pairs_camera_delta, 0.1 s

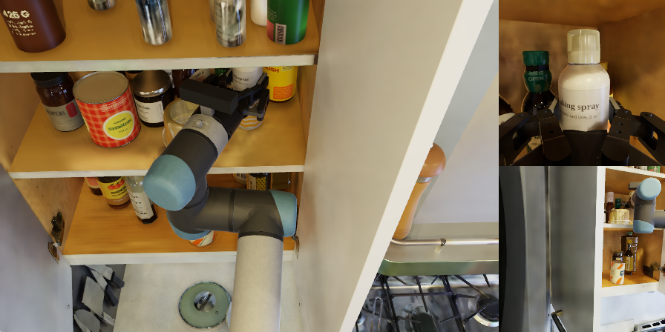R -4 -166 817, 41 -69 59, 91 31 -28, 52. Camera 1478, -2 -66 -75

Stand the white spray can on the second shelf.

position x=-2 y=+2 z=-1 rotation rx=-0.4 ry=-0.1 rz=+0.1 grip=+17
